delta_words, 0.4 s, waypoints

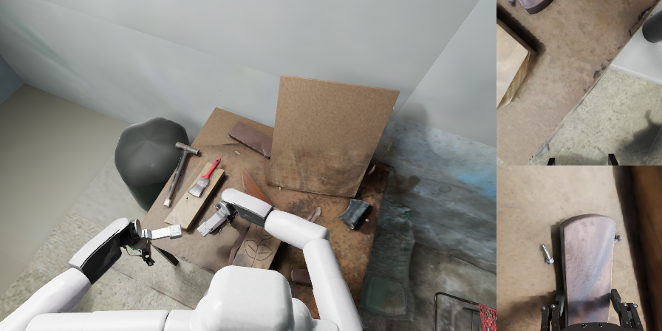R -84 1235 445, -16 97 18, -66 -24 71, 60. L -356 1164 264, 0 100 0, 27 0 -96, 69. Camera 1260, 2 87 49, 100 -2 0

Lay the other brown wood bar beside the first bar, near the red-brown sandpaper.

R right 4 up 51 near 4 close 20 L right 0 tipaway 0 open 1
